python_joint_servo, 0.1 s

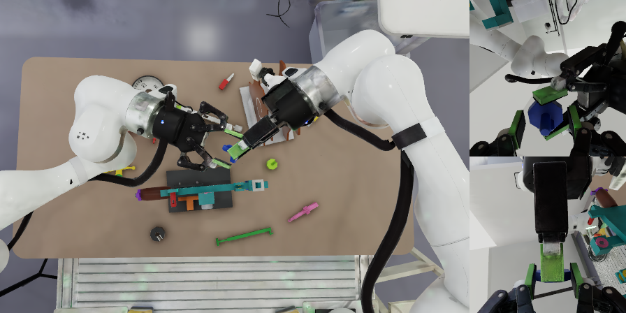R joints -17 41 45 -71 48 81 -8, 539 -34 355, -60 78 -20, 7 -20 -98, 43. L joints 38 81 -95 -95 -17 125 -78, 542 -27 355, -39 -90 16, 92 -37 14, 53. Camera 476 10 1020, 8 -6 -99, 0 -100 6
right.servo_j([-0.290, 0.708, 0.780, -1.237, 0.843, 1.418, -0.144])
right.gripper.move(0.043)
left.servo_j([0.661, 1.422, -1.650, -1.666, -0.292, 2.182, -1.355])
left.gripper.move(0.053)

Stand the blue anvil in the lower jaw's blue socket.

right.servo_j([-0.293, 0.711, 0.780, -1.224, 0.851, 1.409, -0.112])
right.gripper.move(0.003)
left.servo_j([0.672, 1.426, -1.648, -1.661, -0.289, 2.164, -1.357])
